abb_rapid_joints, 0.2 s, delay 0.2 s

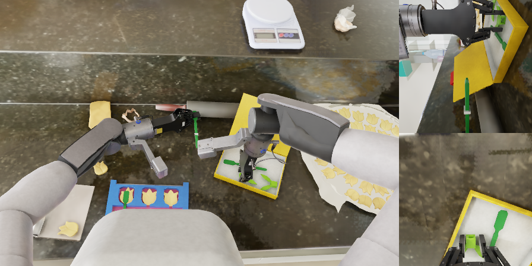R joints 112 45 -128 -98 39 43 56, 414 -212 22, 0 0 -100, 100 -7 0, 22. L joints -59 18 80 -47 39 -40 25, 572 -87 86, 31 -95 0, -1 0 -100, 2. Camera -7 11 846, 56 -11 -82, -6 -99 9
T_ROB_R: MoveAbsJ [112.2,45.0,-128.2,-98.2,38.8,43.5,56.0], vmax, fine, tool0;
T_ROB_R: g_MoveTo 21.9;
T_ROB_L: MoveAbsJ [-59.1,18.3,79.6,-47.4,39.0,-40.0,24.8], vmax, fine, tool0;
T_ROB_L: g_MoveTo 1.6;

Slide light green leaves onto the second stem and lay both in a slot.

T_ROB_R: MoveAbsJ [111.3,45.3,-127.1,-98.1,38.2,43.8,56.6], vmax, fine, tool0;
T_ROB_R: g_MoveTo 0.0;
T_ROB_L: g_MoveTo 0.0;
